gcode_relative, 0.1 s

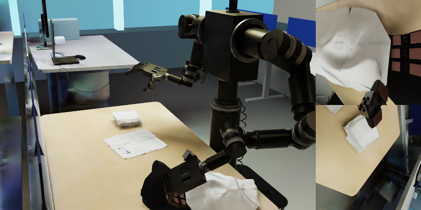R 351 -474 256, 93 2 -37, 1 -100 -1, 117, tips -37 84 167, 68 210 227, 65 238 202, 65 257 170. L 462 471 106, 2 -98 -22, -42 -21 88, 58, tips -22 -98 158, -22 -157 170, -29 -180 146, -28 -198 118. Camera 1034 1673 948, -32 -88 -34, -94 34 0

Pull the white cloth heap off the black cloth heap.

T2 G91 G1 X-1.2 Y0.2 Z-0.4 A0.4 B0.5 C0.0 S57.5
